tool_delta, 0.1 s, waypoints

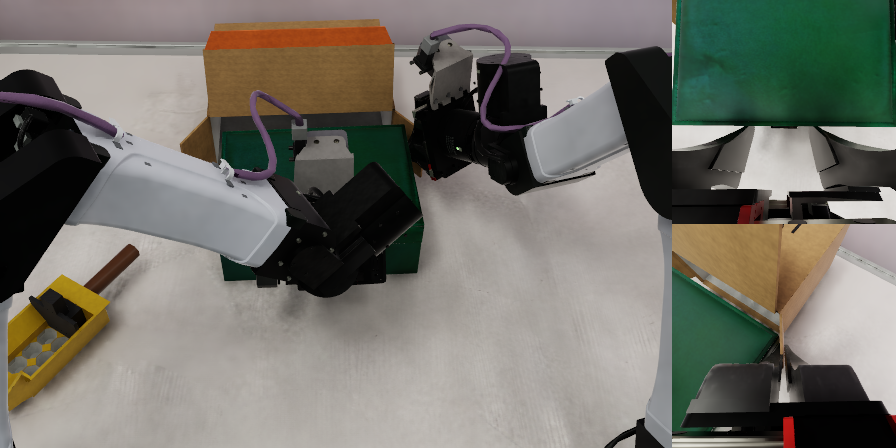R 103 645 721, -57 42 70, 78 0 63, 3. L -15 652 542, -6 61 79, 100 0 8, 82. Camera 699, 1 74 67, 100 -1 0

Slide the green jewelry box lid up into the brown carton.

R494501496509498496497 L503506506497499501501
